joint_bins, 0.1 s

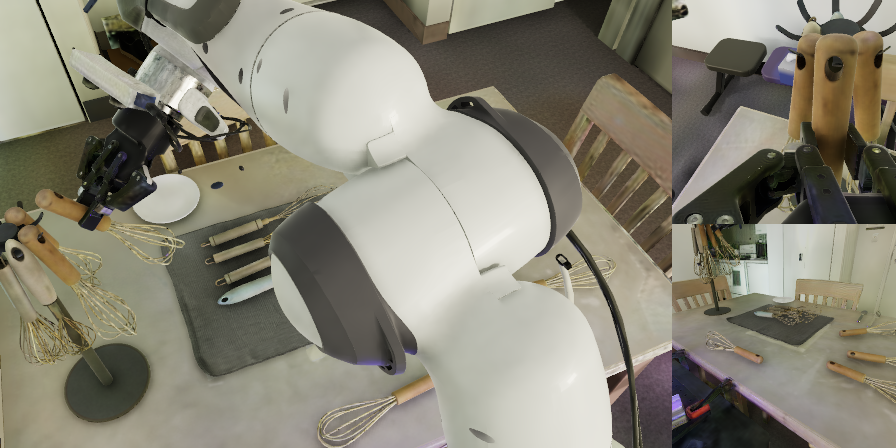R joints 23 21 -17 -93 59 86 65, 540 317 385, -39 76 -52, 91 39 -11, 23. Camera -28 204 958, 59 -24 -77, -37 -93 0

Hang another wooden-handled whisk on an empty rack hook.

128 128 129 127 128 129 128 1
